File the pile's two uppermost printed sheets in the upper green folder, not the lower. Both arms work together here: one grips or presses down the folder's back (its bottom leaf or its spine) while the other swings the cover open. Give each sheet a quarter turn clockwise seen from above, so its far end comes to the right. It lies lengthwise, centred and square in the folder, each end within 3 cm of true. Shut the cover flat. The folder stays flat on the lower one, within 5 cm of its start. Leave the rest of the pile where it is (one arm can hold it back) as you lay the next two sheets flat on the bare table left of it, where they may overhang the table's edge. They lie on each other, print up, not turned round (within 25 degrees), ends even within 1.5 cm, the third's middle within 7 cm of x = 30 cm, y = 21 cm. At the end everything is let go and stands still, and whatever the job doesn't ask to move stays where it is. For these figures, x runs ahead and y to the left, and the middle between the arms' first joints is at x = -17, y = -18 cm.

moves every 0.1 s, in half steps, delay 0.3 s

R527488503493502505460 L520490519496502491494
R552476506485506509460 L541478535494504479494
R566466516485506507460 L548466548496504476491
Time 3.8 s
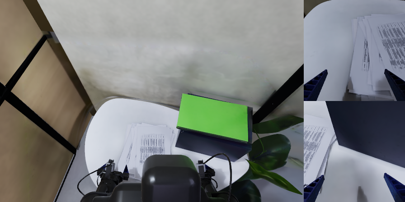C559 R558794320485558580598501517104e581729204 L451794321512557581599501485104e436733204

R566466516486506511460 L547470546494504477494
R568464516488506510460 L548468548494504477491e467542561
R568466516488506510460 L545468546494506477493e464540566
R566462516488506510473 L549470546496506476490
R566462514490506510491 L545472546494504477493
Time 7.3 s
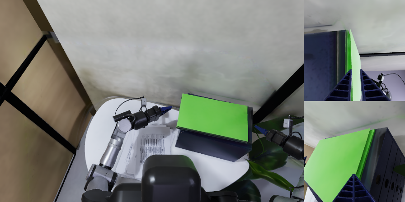C559 R634747360449539576576562519000e627711262 L528751389587509548512401497016e442747296

R504504509504498501500 L507496507e494490513
R504506509504500501500 L507498507497500496500e490488514
R504504509503500504500 L507500507497502496500
R503504507 L505500503
R503500504
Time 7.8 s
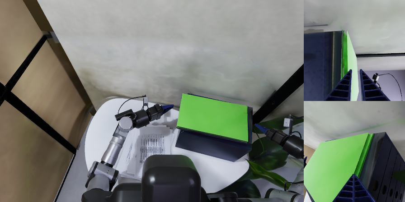C559 R636748363448535577575563522000e626712267 L530750391588506548508400498016e443746298

R500500500
hold
hold
hold
hold
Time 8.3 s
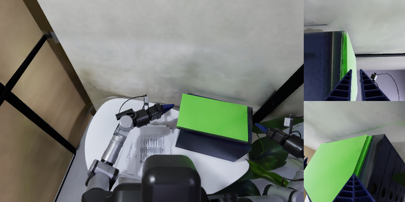C559 R636748364447534577574563523000e626712270 L531750391588505547507400499016e444744300

L511508506
L521518512
L525522514
L523522514
L522512506
L520504498e498492509
L518502497e489494508
L517506495
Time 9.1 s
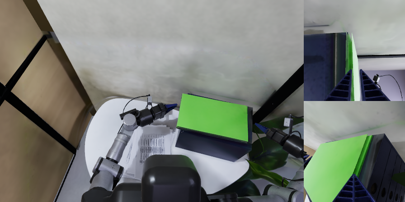C559 R636748364447534577574563523000e626712270 L537754394588505547506400499016e449743302

L513502495
L510502498
L508500499
L508500499
L506496499502500502500e489494506
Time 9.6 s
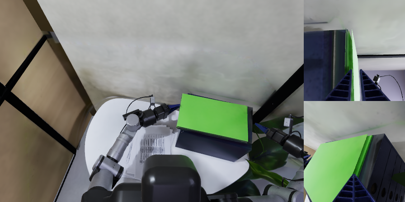C559 R636748364447534577574563523000e626712270 L540754393588505547506400499016e449742303

L506490497504500499500e485494507
L503480495510500500500
L503466493514500497500
L501462494516500497500
L499462494515500495500
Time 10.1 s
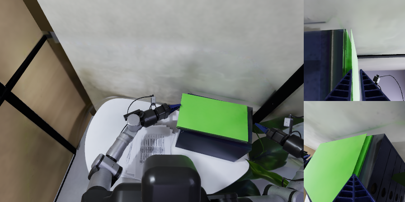C559 R636748364447534577574563523000e626712270 L541752393588503547506400496016e448742304

L499476496509500496500
L501492496
hold
hold
hold
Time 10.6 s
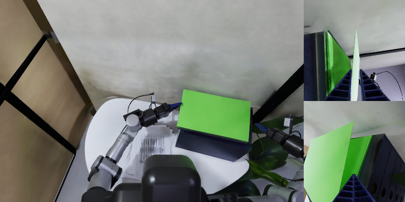C559 R636748364447534577574563523000e625712270 L541745392588497547504401486016e447743303

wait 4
R487512519
R480522534
R479516530
R486510525
R486512525
R486512525
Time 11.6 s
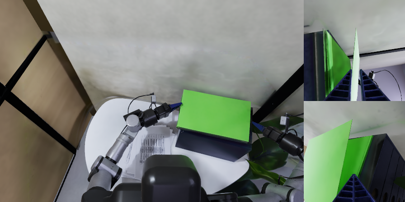C559 R633751368447534577574564523000e624714273 L541745392588497547504401486016e447743303

R489510518
R493508516
R496506511
R497506507
R499510504
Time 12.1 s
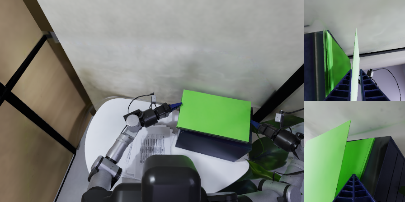C559 R630754373447535577574563523000e623715276 L541745392588497547504401486016e447743303

R499510504
R496510503
R496510503
R498510502
R500506502
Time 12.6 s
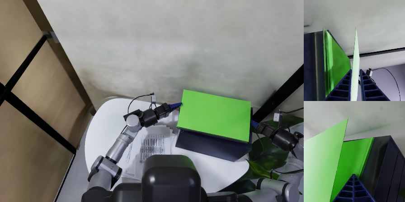C559 R630756373447534577574564523000e622716277 L541745392588497547504401486016e447743303

R500506502
R500506500
R498506500
R498506500
R500506500
